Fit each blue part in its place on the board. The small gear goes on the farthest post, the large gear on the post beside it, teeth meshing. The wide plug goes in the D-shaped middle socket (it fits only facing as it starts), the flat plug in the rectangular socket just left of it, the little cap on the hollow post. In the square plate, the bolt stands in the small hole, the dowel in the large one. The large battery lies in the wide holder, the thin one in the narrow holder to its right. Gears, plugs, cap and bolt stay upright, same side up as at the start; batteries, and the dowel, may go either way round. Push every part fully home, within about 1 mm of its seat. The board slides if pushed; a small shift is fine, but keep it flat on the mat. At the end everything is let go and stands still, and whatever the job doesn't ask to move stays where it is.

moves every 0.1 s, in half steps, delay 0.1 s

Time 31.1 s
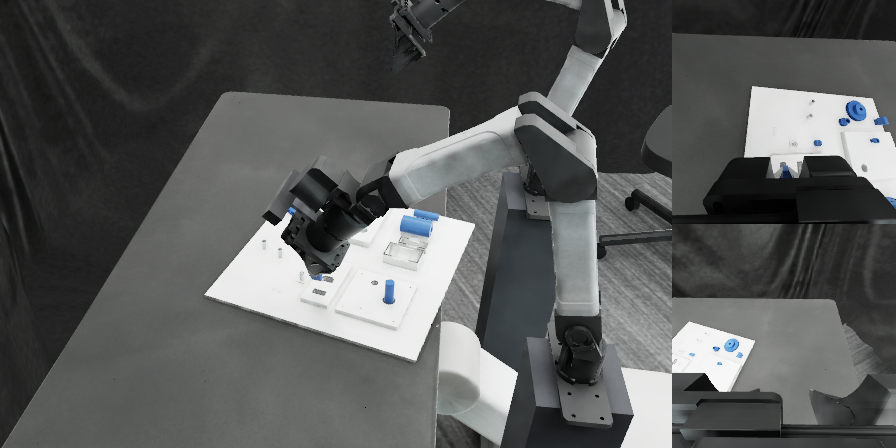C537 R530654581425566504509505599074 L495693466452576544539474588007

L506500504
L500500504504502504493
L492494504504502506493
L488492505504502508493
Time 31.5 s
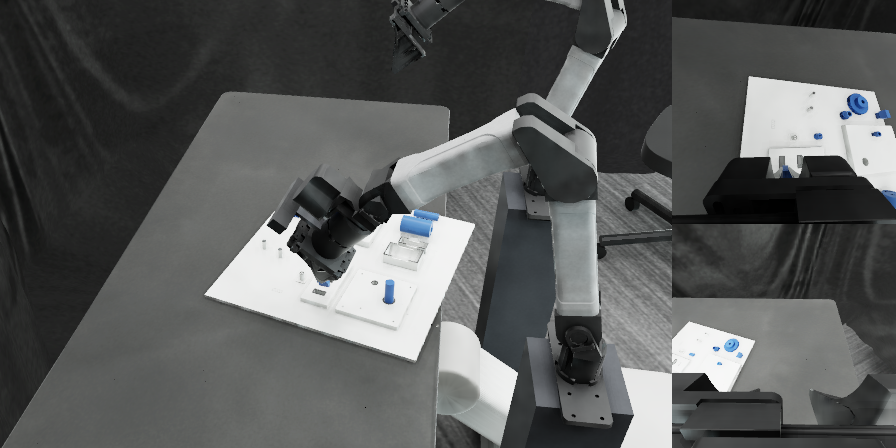C537 R530654581425566504509505599074 L498697466455578544538473588007

L490496506504502506493
L492500504
L492496506
L490494506504502506493
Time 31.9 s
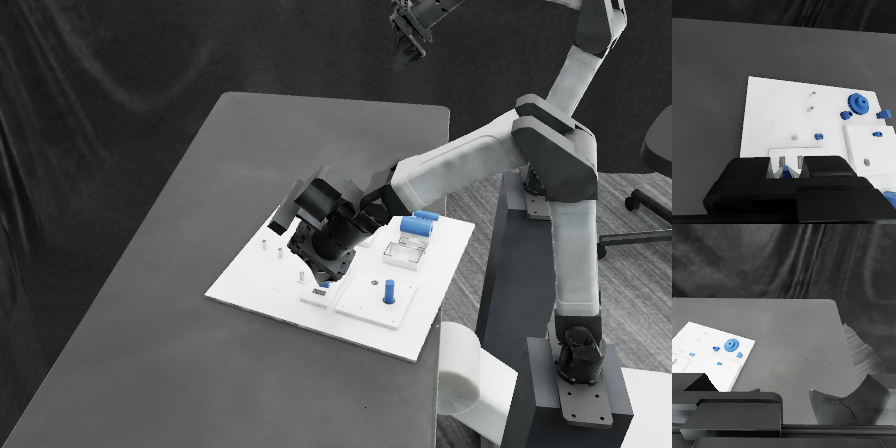C537 R530654581425566504509505599074 L498697466454577544539473588007

L490494506
L490492506
L490492506
L490490506
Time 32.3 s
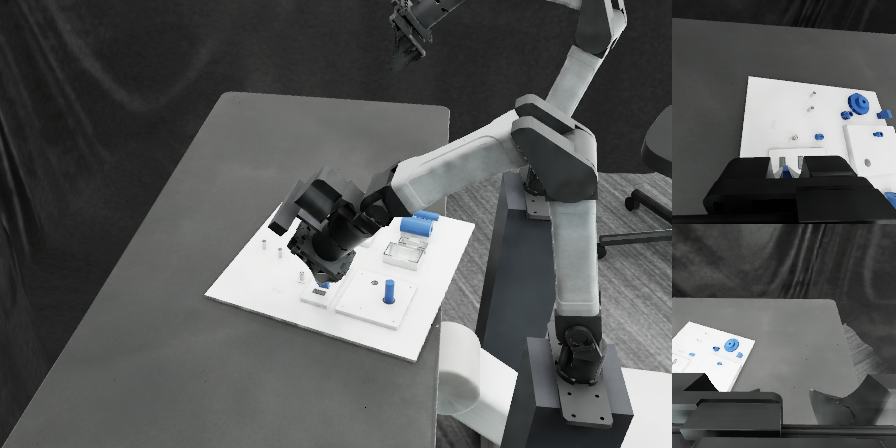C537 R530654581425566504509505599074 L498698466454577544539473588007

L492492504
L494494502
L496496502
L496496500
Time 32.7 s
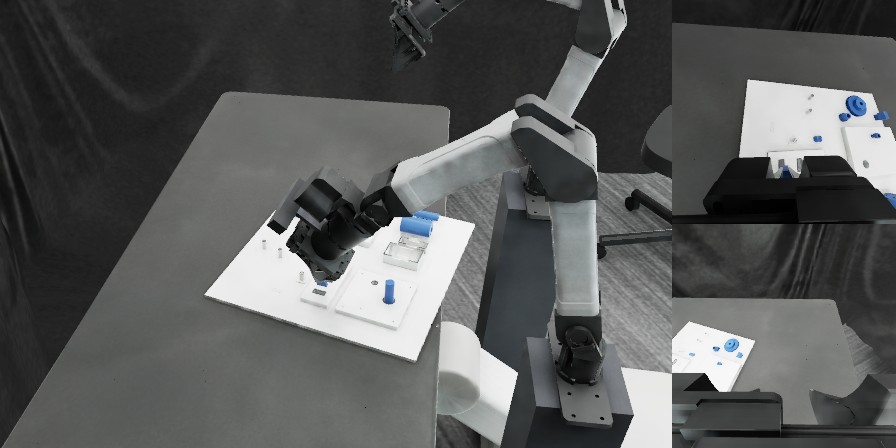C537 R530654581425566504509505599074 L497697466453576545540472587007

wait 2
L500504500498500498493
L500512500498500496493
L502512500
L502516500498498494494
L502520500498498494493
L504524500498500492493
L504526498498500492493
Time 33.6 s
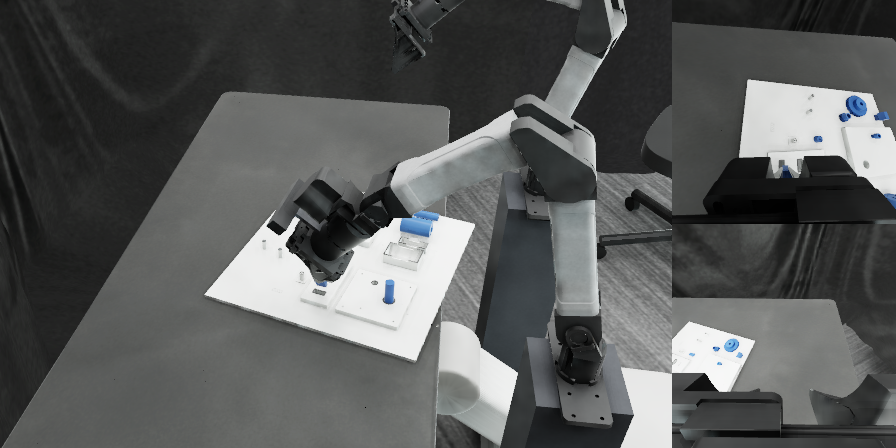C537 R530654581425566504509505599074 L497698466454576546540472587007

L504524500498500492494
L502520500498500494493
L502516500
L502512500
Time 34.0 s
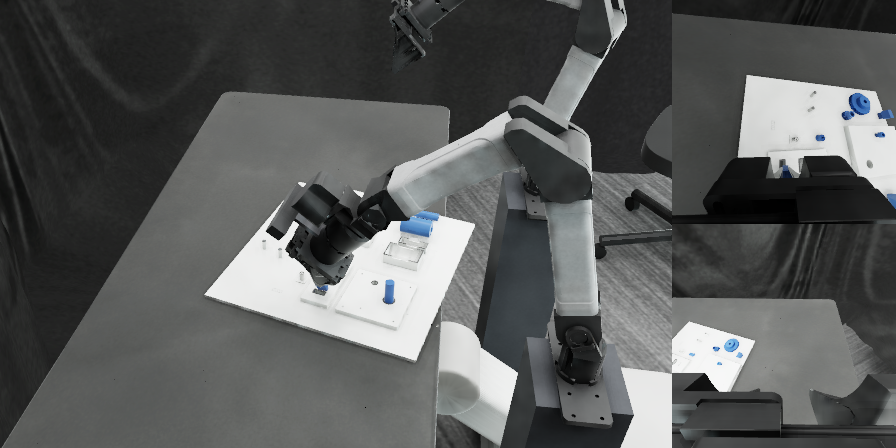C537 R530654581425566504509505599074 L497700466455577545539471587007

L500510500
L502510500
L502510500
L500508500
L500506500
hold
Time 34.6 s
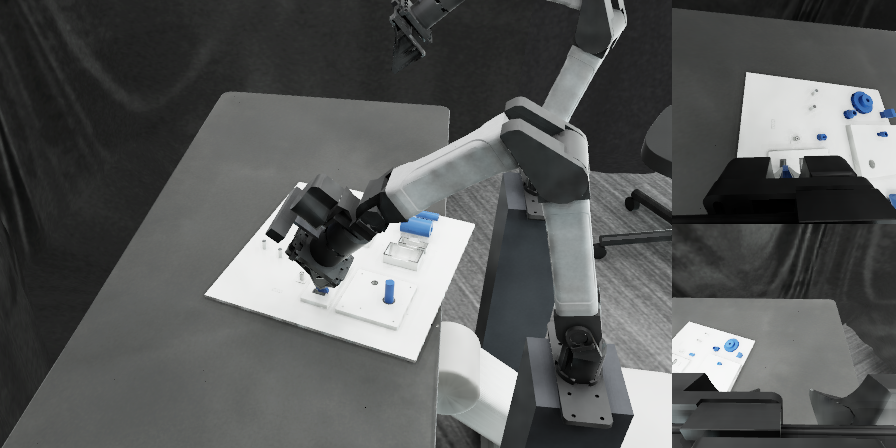C537 R530654581425566504509505599074 L498701466456578545539471588007

hold
hold
L498502498
L498504498
L496506496500498500493
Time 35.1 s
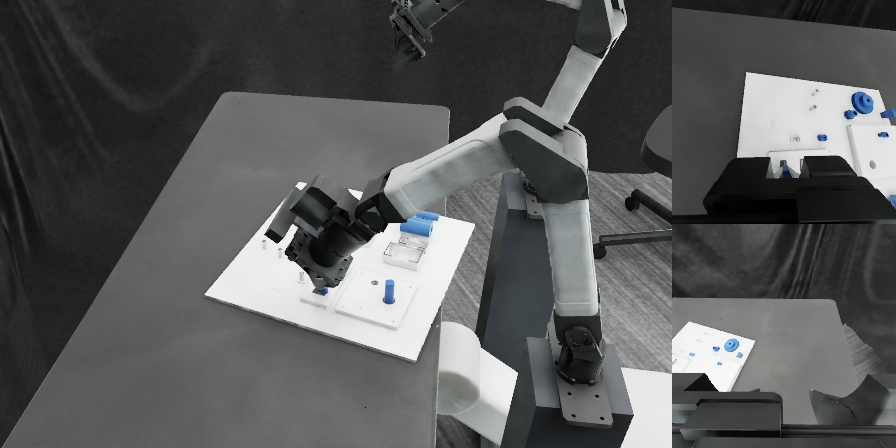C537 R530654581425566504509505599074 L497701466456578545539471588007

L494506494
L492506494
L490506496
L492506498
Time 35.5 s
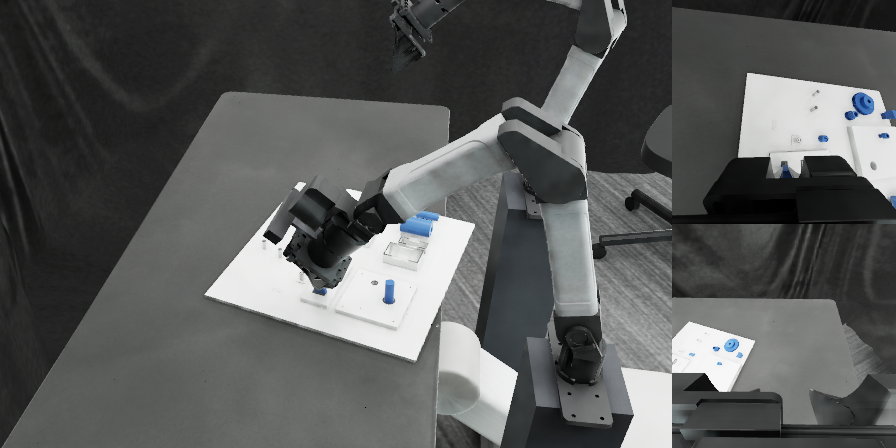C537 R530654581425566504509505599074 L497701466456578545538471588007

L492504498
L496504500494498502494
L496504500492498504493
L498506500488498507494
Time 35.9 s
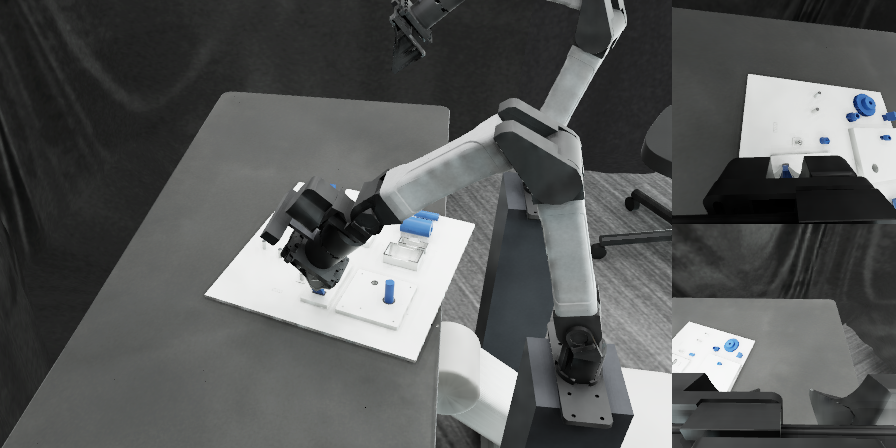C537 R530654581425566504509505599074 L496701466456578545538471588007

L498506498484498509493
L500508498481496515494
L502508496481496519494
L502508496481498523493
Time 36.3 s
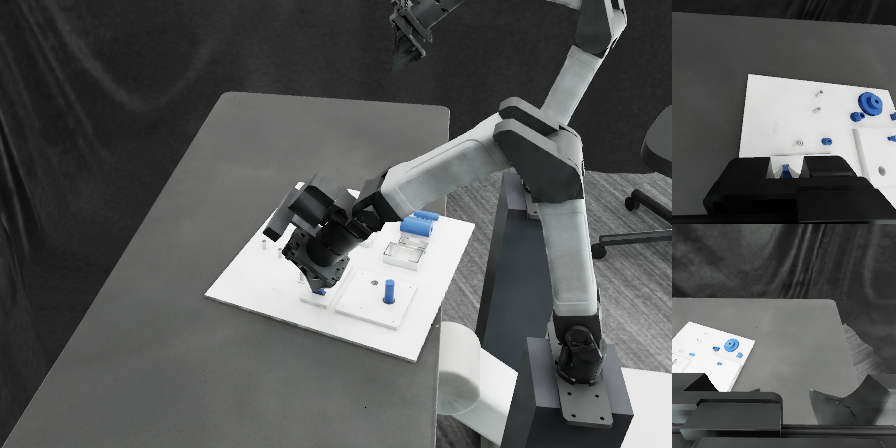C537 R530654581425566504509505599074 L496702466454579541538476589007

L502506496481498525493
L504506496483498525493
L504504496487498525493
L506506496491498524493
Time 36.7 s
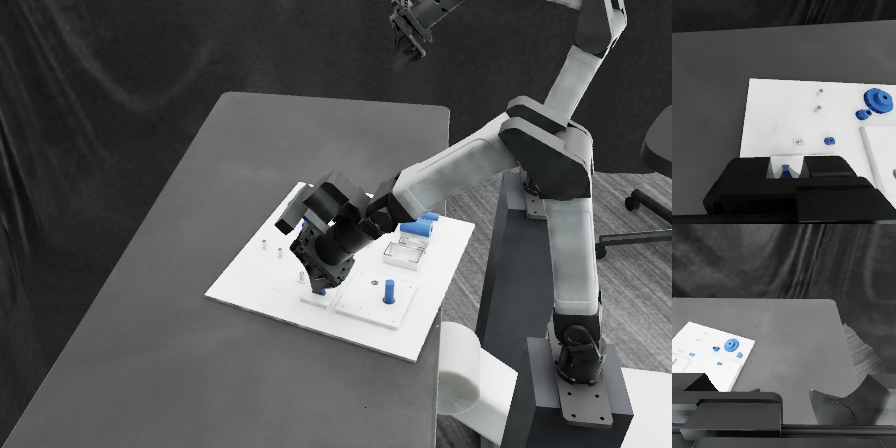C537 R530654581425566504509505599074 L496703467446576536540486591007

L506506494493498520493
L508508494495498518493
L510510494497498516493
L510510494497500512493
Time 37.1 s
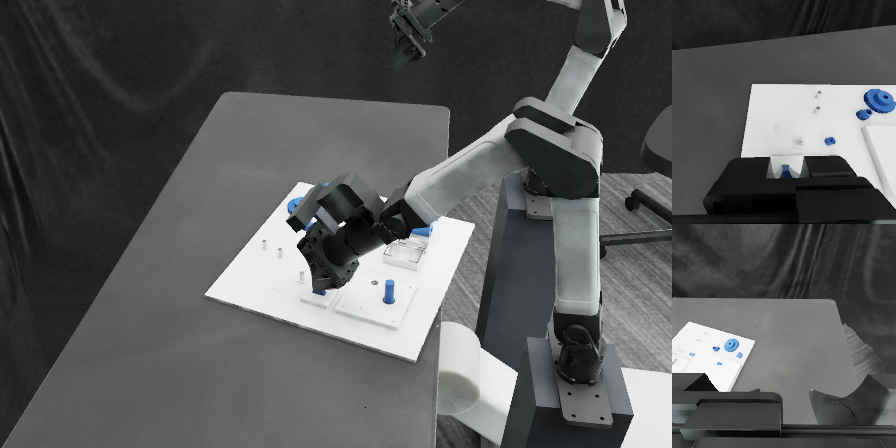C537 R530654581425566504509505599074 L497704467439571535541491591007

L510510494496500506493
L510510494
L510510494
L510510494
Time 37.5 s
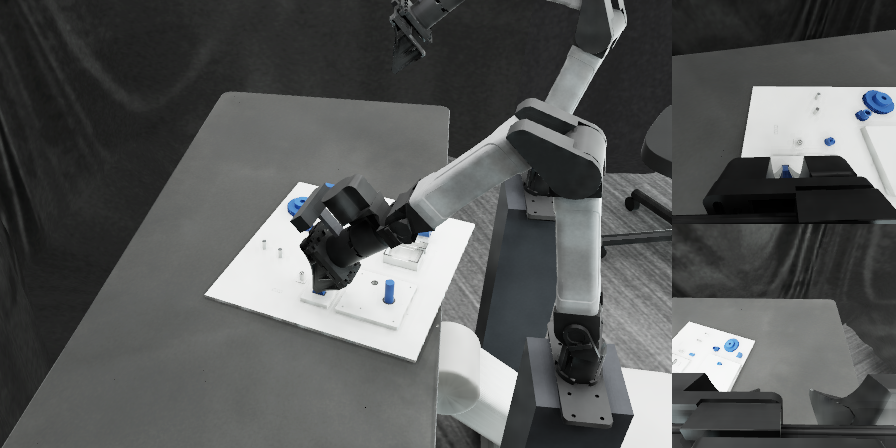C537 R530654581425566504509505599074 L497704467437569535541491591007

L510510494
L510510494
L510510494
L510510494
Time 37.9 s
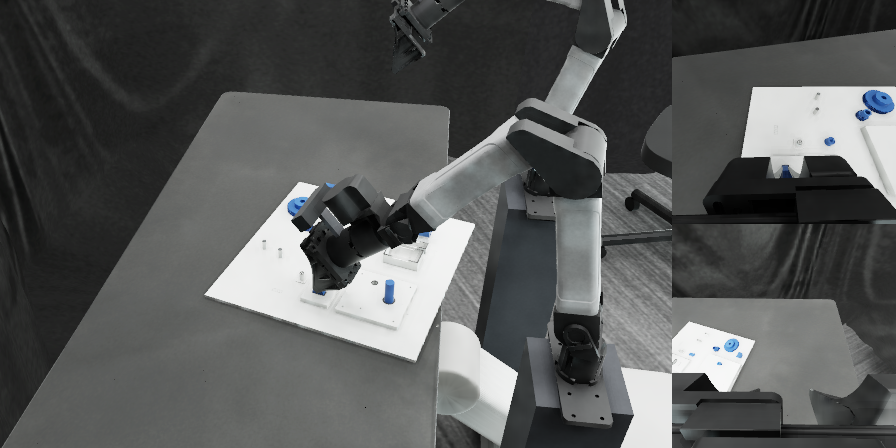C537 R530654581425566504509505599074 L497704467436569535541492591007

L504504498498500500493
L500496500500500500493
L500496500500500500514
L500496500500500500512
L500496500500500500511
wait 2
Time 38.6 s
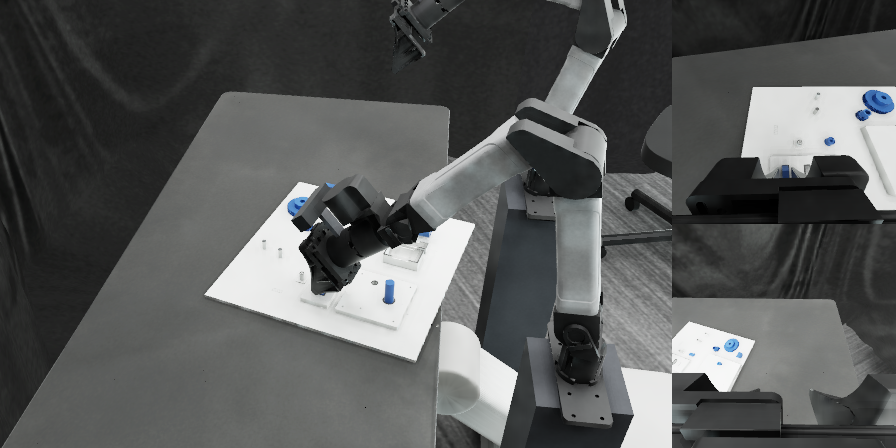C537 R530654581425566504509505599074 L497704467436569535541492591018

hold
hold
L502464500502500504500
L502432498504500508500
L506402508502502508500
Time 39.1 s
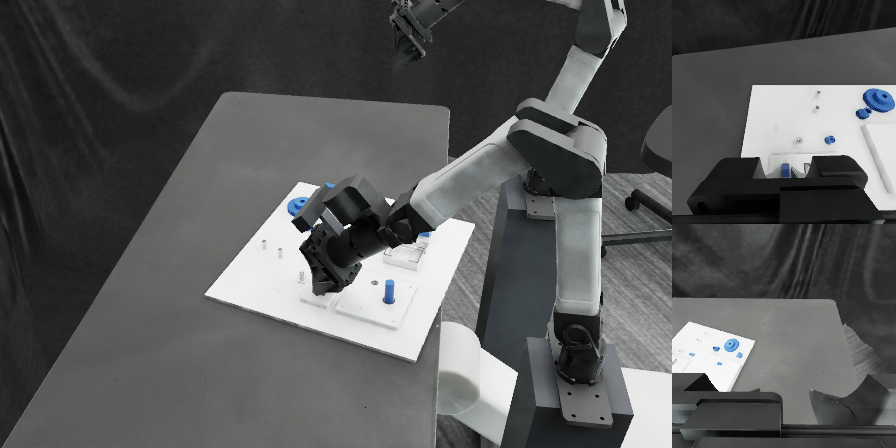C537 R530654581425566504509505599074 L497704466437570535541492591018

L507382520502506506500
L506412544492512492508
L516462559483516473508
L525514563474520457510
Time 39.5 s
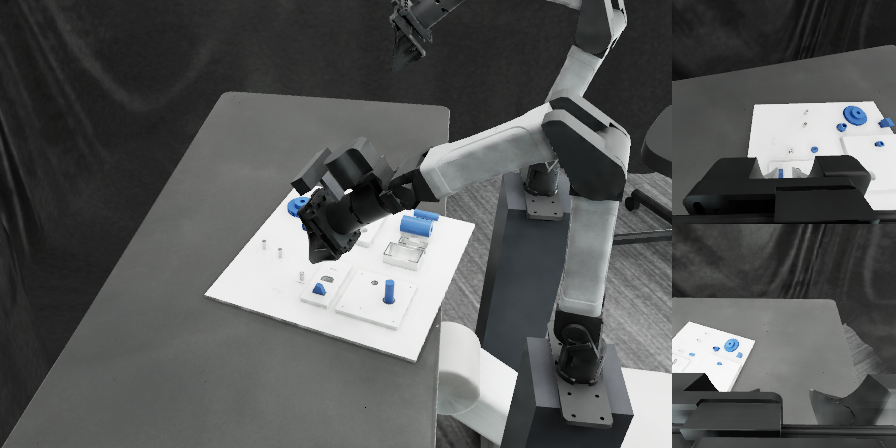C537 R530654581425566504509505599074 L495686471436567538545493589023

L536556556466518445505
L540578544466514449505
L539570534472508459500
L533554525479506471500
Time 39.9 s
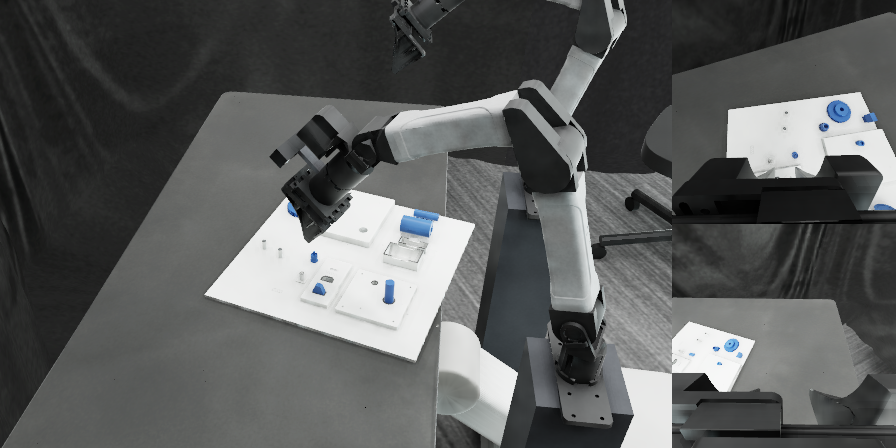C537 R530654581425566504509505599074 L495688484454581535552493585030

L521536523485502479500
L509522514491500488500
L504522508494498494500
L502526504496498496500
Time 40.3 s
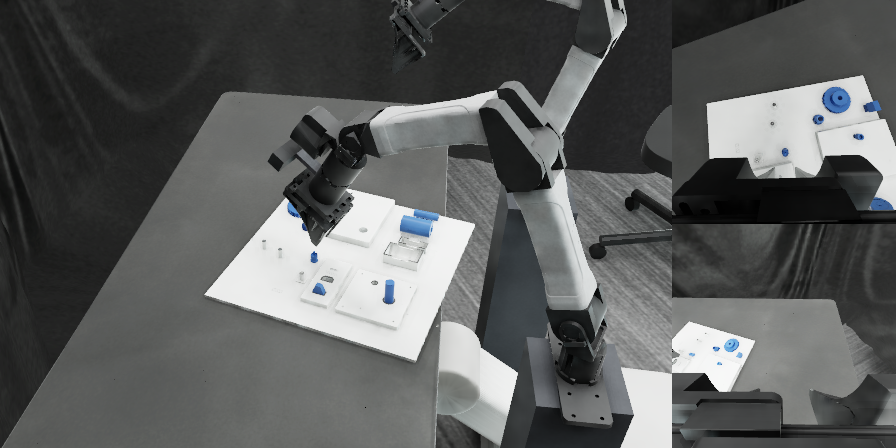C537 R530654581425566504509505599074 L497693488463587531555494583030

L500530504
L500534506
L498534508
L496532510
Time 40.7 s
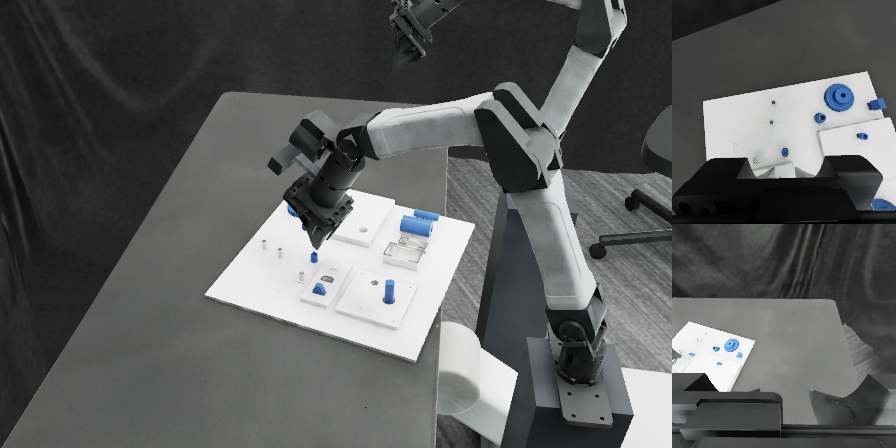C537 R530654581425566504509505599074 L497695487464589530555494584030

L494530510
L496528508
L498524506
L500520506
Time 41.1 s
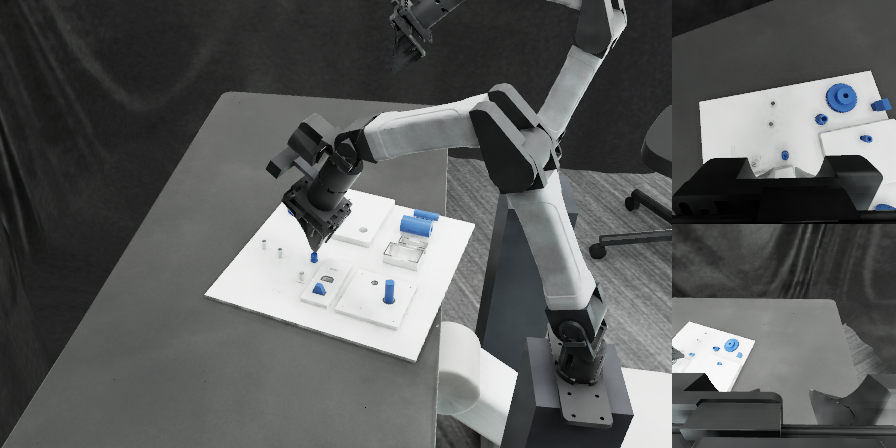C537 R530654581425566504509505599074 L497697488464588530555494584030

L502520504
L502520504
L504518504
L504516502
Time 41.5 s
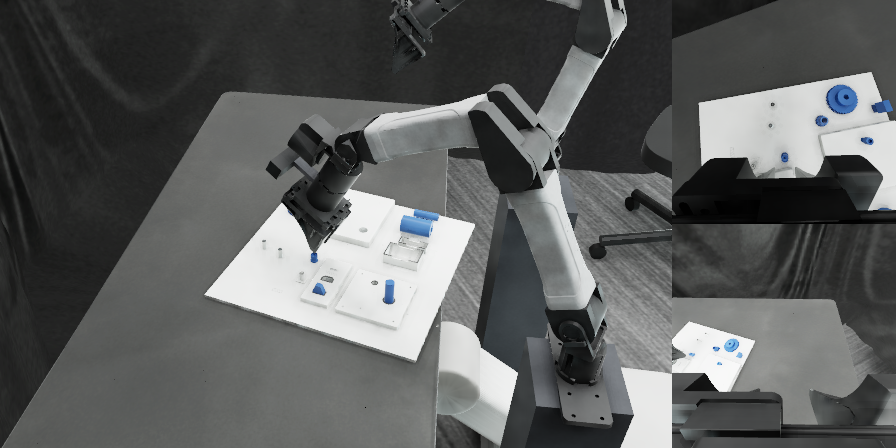C537 R530655581425566504509505599074 L496698489463588530554494584030

L502508500
hold
hold
hold
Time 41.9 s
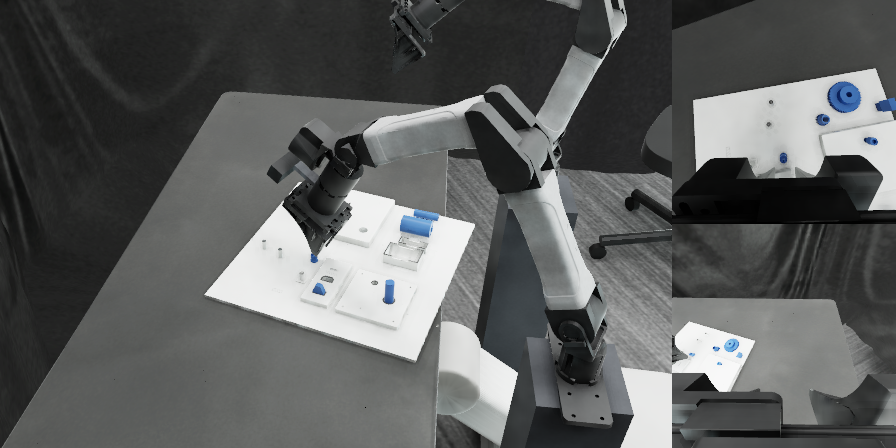C537 R530655581425566504509505599074 L497699489464589529554494584030

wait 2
L492506500500498498496
L488512501
L482516503
L478512505
L476500509
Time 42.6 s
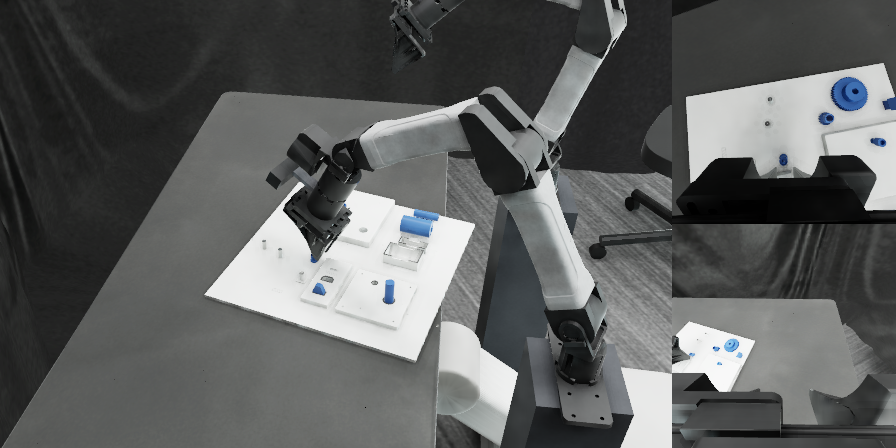C537 R530655581425566504509505599074 L497703489466590528553494584025

L478496509504498506500
L480496509504498506500
L480500507504498506500
L484502503
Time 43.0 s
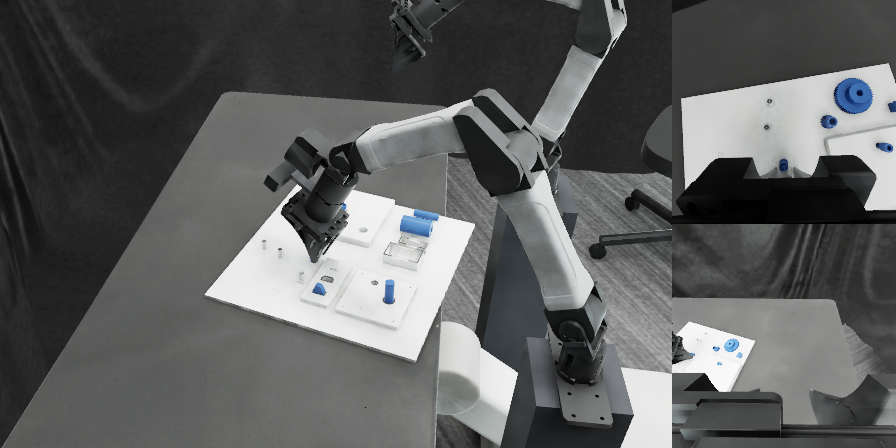C537 R530655581425566504509505599074 L496704490466590528553494584025

L488500501
L490500502
L492500500
L494500500
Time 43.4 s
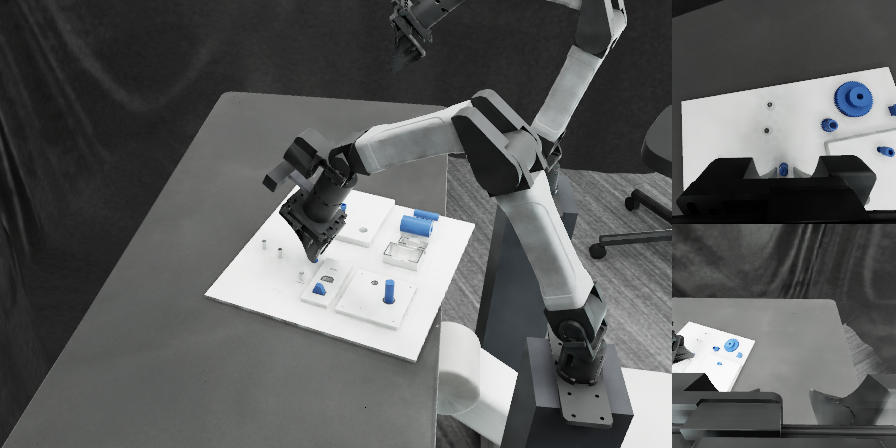C537 R530655581425566504509505599074 L495705490464589529553494584025

L494500498
L494500500
L496498500
L496498500
L494494500
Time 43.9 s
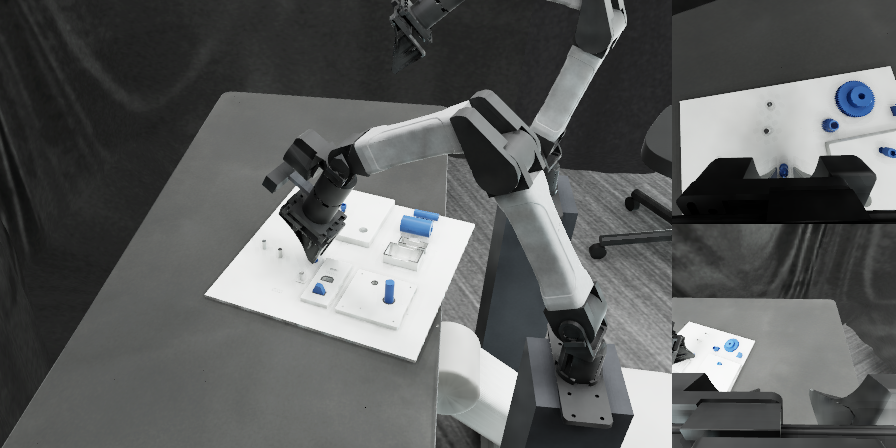C537 R530655581425566504509505599074 L495705490465589529553494585025

L494494500
L494494500
L496494500
L498496500
hold
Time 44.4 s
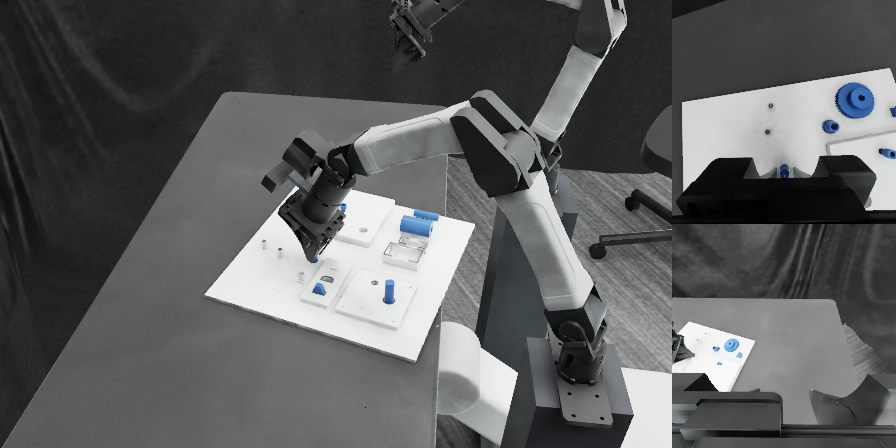C537 R530655581425566504509505599074 L494705490464589529553494585025

hold
L500498500500500500475
L500498500500500500475
L500500500500500500487
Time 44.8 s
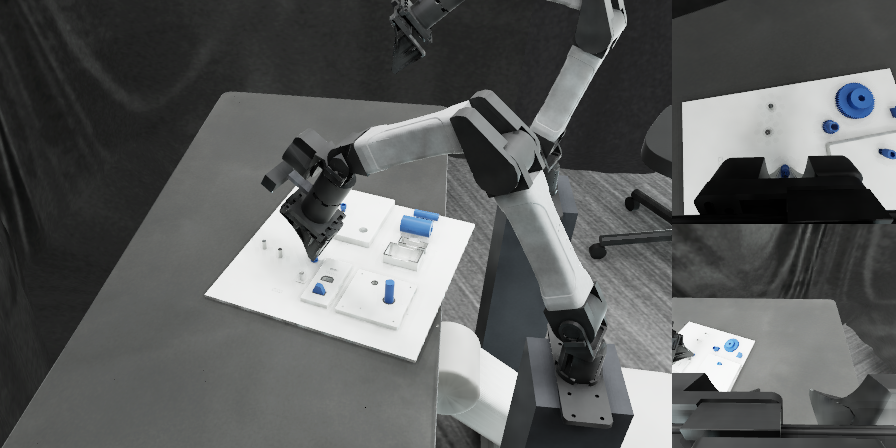C537 R530655581425566504509505599074 L494705490464589529553494585012

L500500500500502500490
L500500500500500500490
L500500500500500500490
L496474502502500502490
L492448506504500506490
L490424504508498510490
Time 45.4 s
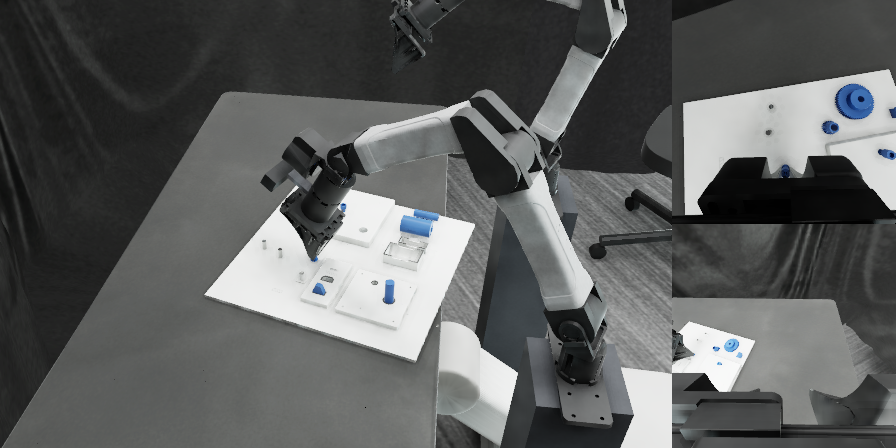C537 R530655581425566504509505599074 L494704490463588529553494585011

L492410498507498512490
L499412480511492518490
L497410466517488527490
L498428454519484533490
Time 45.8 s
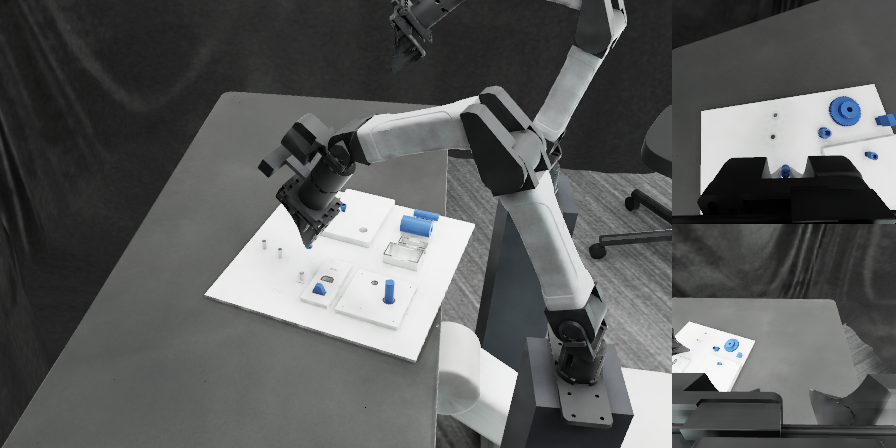C537 R530655581425566504509505599074 L492696490458585531552494585011

L492448448519482535490
L484474449513486527490
L480486455509492518490
L480488463507496514490
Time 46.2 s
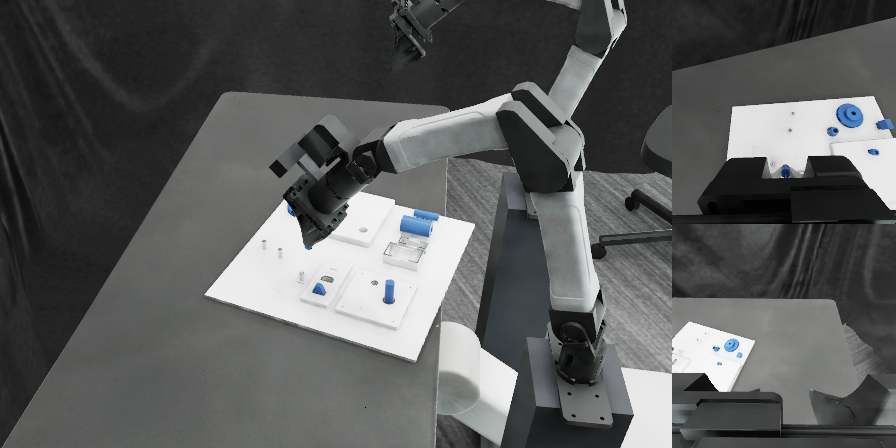C537 R530655581425566504509505599074 L492691481446578532545494589011

L489486474506500510490
L498490490504502508490
L504494502504506506490
L508498506504506504490
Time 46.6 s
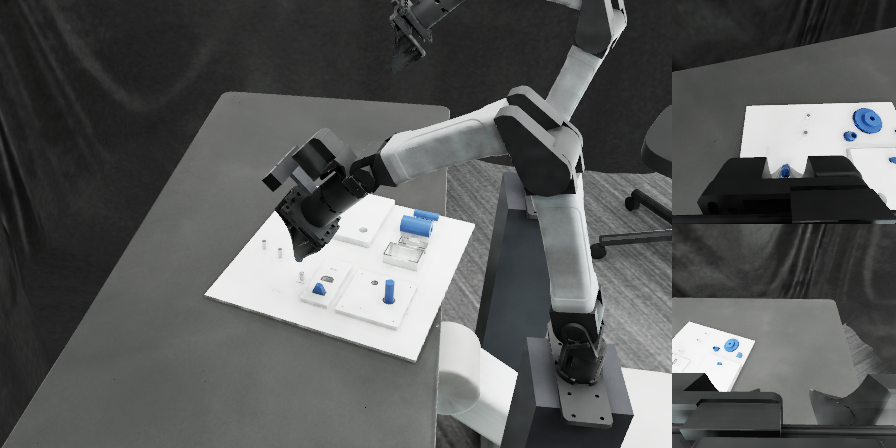C537 R530655581425566504509505599074 L489693476442576531541495591011

L512504507502506502490
L512508505502506502490
L512514505502506500490
L514516503500506500490
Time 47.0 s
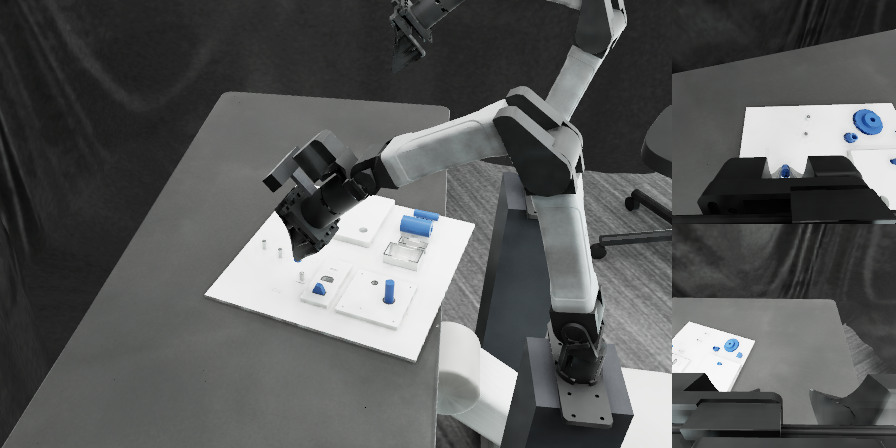C537 R530655581425566504509505599074 L488694476441575531542495591011

L512512505
L512510505
L512508505
L512510503
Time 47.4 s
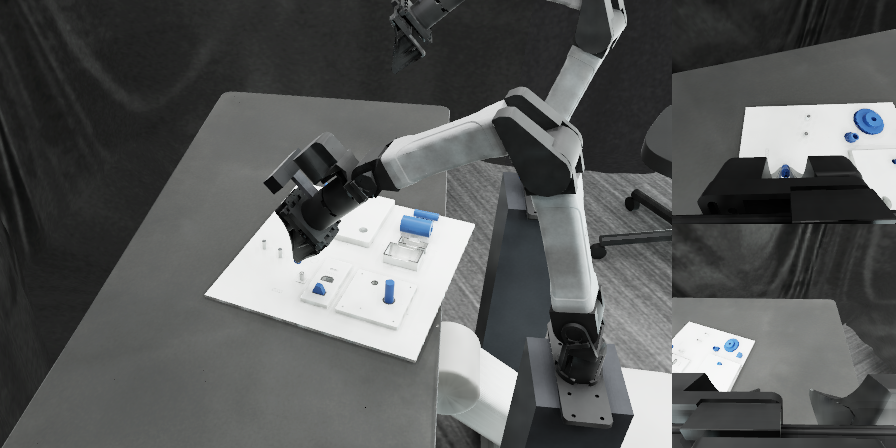C537 R530655581425566504509505599074 L488694476441574531542495591011

L514510503
L514508505
L508502504
L502494504
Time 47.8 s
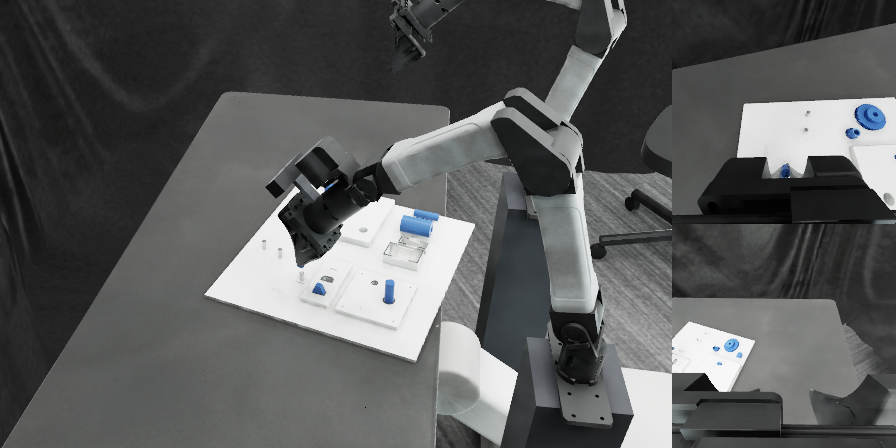C537 R530655581425566504509505599074 L490696476442575532543495590011

L500492502
L500492502
L500492500
L500494500
L500492500
L500494500
L500494500
L500496498
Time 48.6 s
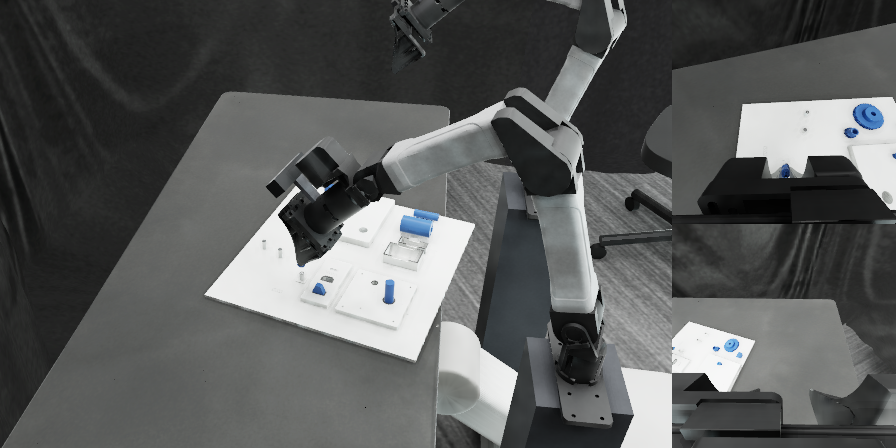C537 R530655581425566504509505599074 L490696476442575532544495590011

hold
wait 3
L500506502502498496490
L502510502504494494490
L502514502504494494490
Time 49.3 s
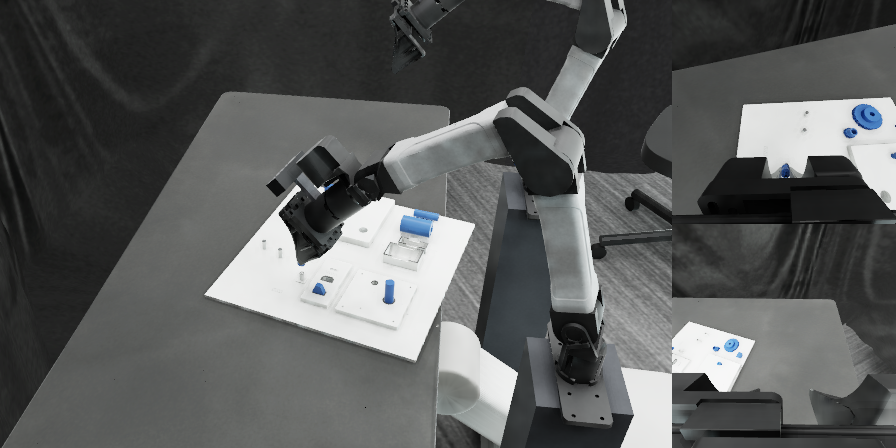C537 R530655581425566504509505599074 L490695476442575533543494590011

L502520502502496494490
L504524502500498494490
L504528502500498492490
L504532500498498492490
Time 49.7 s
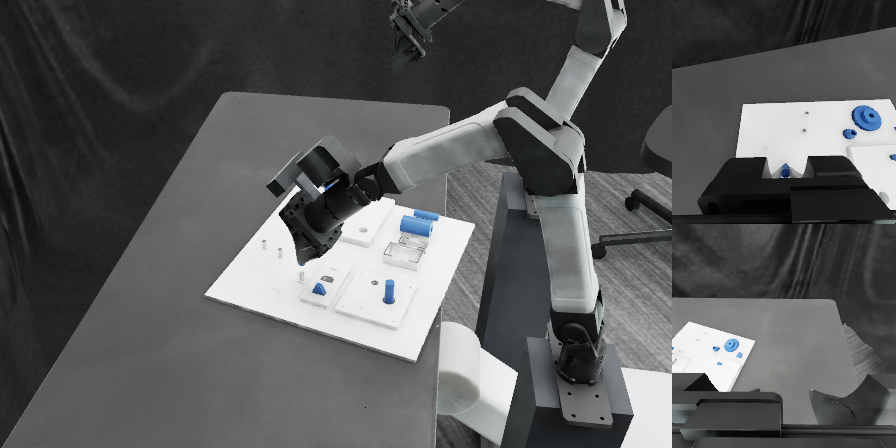C537 R530655581425566504509505599074 L490696476442575533543493590011

L504534500498498490490
L504536500498498490490
L504540498498498490490
L504542500496498490490
L506542500496498490490
L504540500496498490490
L504536498498498490490
L502534496498498490490
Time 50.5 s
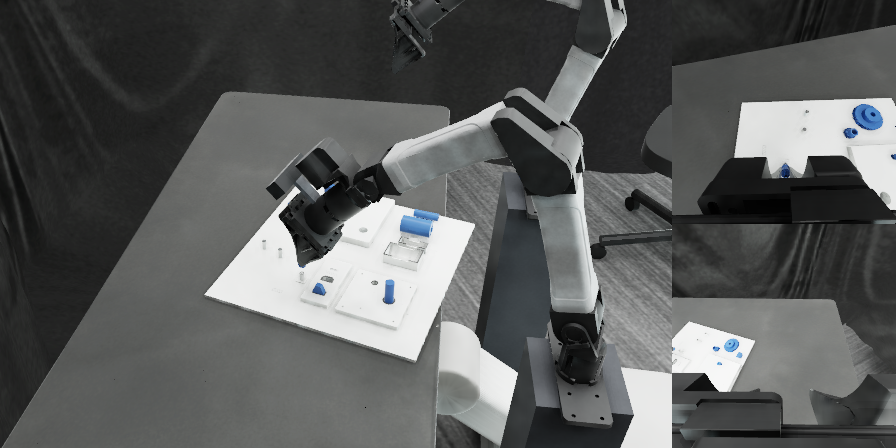C537 R530655581425566504509505599074 L490697476443575533542493590011

L504534498498498492490
L504534500498498492490
L504530500498498492490
L502518498
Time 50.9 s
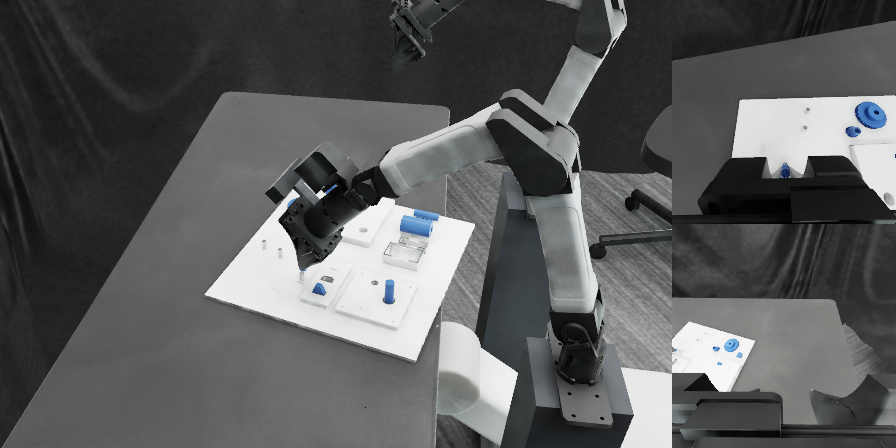C537 R530655581425566504509505599074 L490699476445577532542493590011

hold
L500496500
L500494502
L500496500
L498496500
L498496500
L500496502
L500496500
L498496500
L498496500
L500496502
L500496500
L498496500
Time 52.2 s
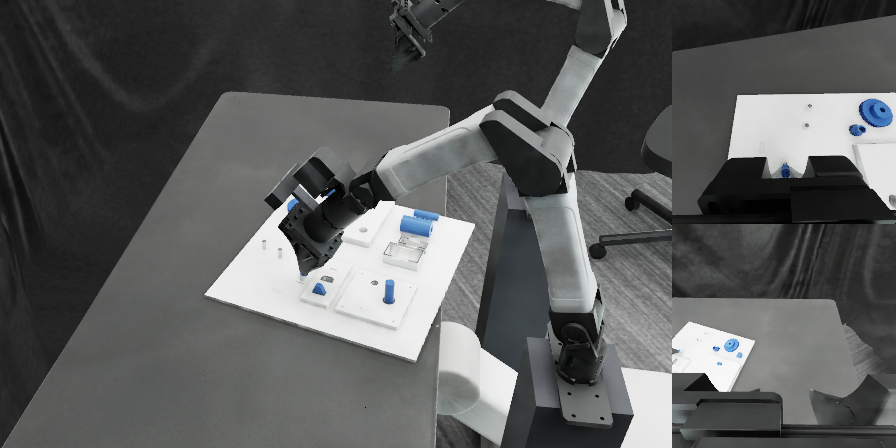C537 R530655581425566504509505599074 L491701476446578531541492591011

L498496500
L498496500
L498496502
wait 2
L498502500
L496506500
L494506500498502502490
L492508500
L492508504500500502490
L492508506504496500490
